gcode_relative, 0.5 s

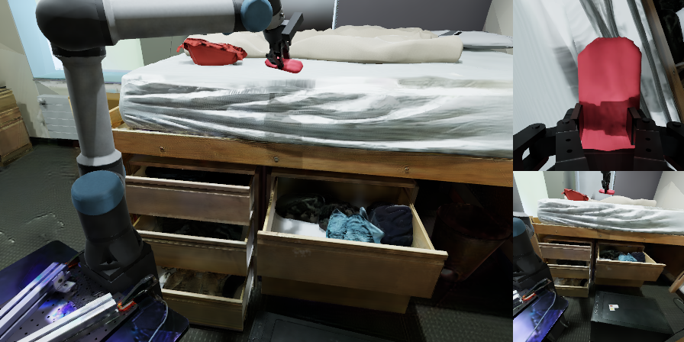R 632 -192 1265, 60 2 -80, -80 5 -60, 36. Camera -354 -686 1432, 75 46 -48, 52 -85 0

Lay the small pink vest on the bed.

G91 G1 X97.3 Y80.4 Z1.8 A-2.2 B6.9 C8.8 S0.4
